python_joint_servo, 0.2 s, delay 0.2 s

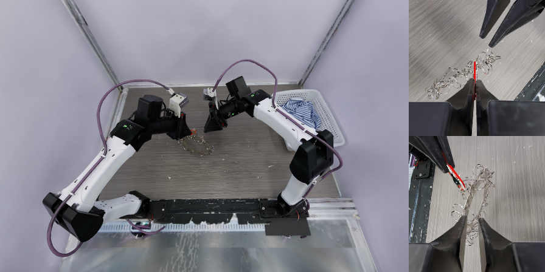R joints 31 102 92 -43 -58 -29, 281 22 231, -17 89 -41, 95 4 -30, 15. L joints -28 68 68 -38 24 -3, 254 90 256, 44 -70 -56, -68 -67 30, 3. Camera -112 15 856, 49 2 -87, 0 -100 -3
right.servo_j([0.538, 1.782, 1.605, -0.750, -1.018, -0.512])
right.gripper.move(0.015)
left.servo_j([-0.486, 1.190, 1.195, -0.670, 0.413, -0.055])
left.gripper.move(0.003)

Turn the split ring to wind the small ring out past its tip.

right.servo_j([0.612, 1.706, 1.610, -0.773, -0.810, -0.632])
right.gripper.move(0.016)
left.servo_j([-0.562, 1.150, 1.171, -0.618, 0.327, 0.325])
left.gripper.move(0.000)
